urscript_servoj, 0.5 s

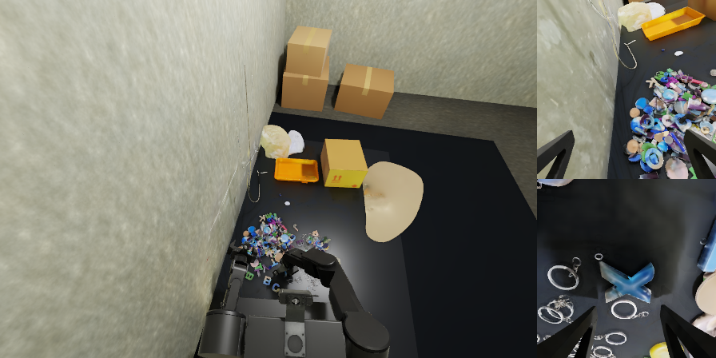R joints -49 -3 108 -33 -7 47 20, 404 -34 29, 4 -6 -100, 83 56 0, 59. L joints -5 -11 -6 104 -6 -1 -32, 434 222 281, 92 0 -40, -13 -95 -29, 99. Camera -53 69 1472, 62 3 -79, 5 -100 0
servoj([-0.8636, -0.0455, 1.8816, -0.5834, -0.1173, 0.8228, 0.3545]) # right
rq_move(104) # right
servoj([-0.0880, -0.1975, -0.1061, 1.8222, -0.1015, -0.0215, -0.5654]) # left
rq_move(2) # left

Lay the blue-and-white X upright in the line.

servoj([-0.8540, -0.0627, 1.8891, -0.5667, -0.1067, 0.8227, 0.3456]) # right
rq_move(101) # right
